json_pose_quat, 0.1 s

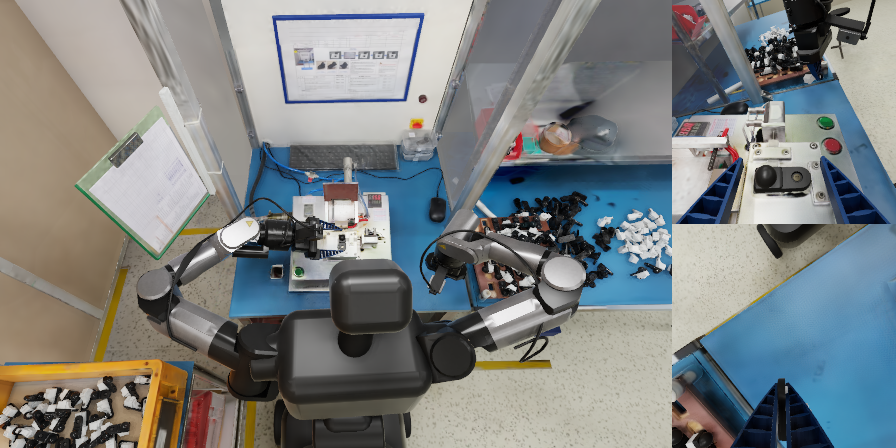R 268 -321 94, -6 -9 -99, 52 85 -11, 6. L 349 12 224, 6 -94 -33, -97 3 -26, 62. Camera -161 46 1213, 50 -3 -87, -5 -100 0
{"right": {"position": [0.268, -0.321, 0.094], "rotation": [0.014, -0.270, -0.961, 0.052], "gripper": 0.006}, "left": {"position": [0.349, 0.012, 0.224], "rotation": [0.337, 0.510, -0.635, 0.473], "gripper": 0.062}}

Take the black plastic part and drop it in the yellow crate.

{"right": {"gripper": 0.000}, "left": {"position": [0.347, 0.012, 0.235], "rotation": [0.337, 0.508, -0.634, 0.475], "gripper": 0.063}}
